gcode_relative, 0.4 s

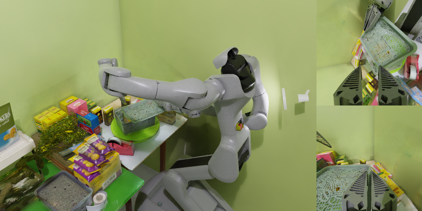R 461 -145 219, 90 -27 -35, -30 -95 -6, 12. L 588 27 298, 21 -47 -86, -50 70 -51, 63. Camera -368 1018 1163, 48 -67 -56, -81 -58 0

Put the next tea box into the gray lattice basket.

T1 G91 G1 X21.6 Y2.2 Z-3.3 A0.1 B0.1 C-2.3 S0.0
T2 G91 G1 X3.7 Y-0.1 Z-0.4 A-1.4 B0.9 C4.2 S64.2
